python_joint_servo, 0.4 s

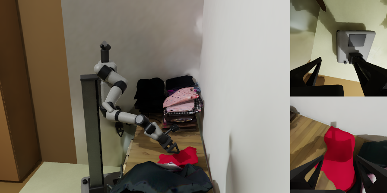R joints 36 60 64 -84 27 28 -65, 324 -682 150, 72 4 -70, 7 -100 1, 89. L joints 49 26 5 -112 10 55 -2, 154 247 -222, 6 -1 -100, 0 -100 1, 89. Torso joints 699. Base. Camera -153 -1857 919, 24 91 -34, 97 -25 0
right.servo_j([0.629, 1.054, 1.120, -1.458, 0.476, 0.494, -1.131])
right.gripper.move(0.089)
left.servo_j([0.851, 0.459, 0.083, -1.955, 0.178, 0.956, -0.027])
left.gripper.move(0.089)
torso.move(0.699)
base.move(0.000, 0.000, 0.000)

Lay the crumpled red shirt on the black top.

right.servo_j([0.499, 1.088, 0.894, -1.251, 0.467, 0.309, -1.146])
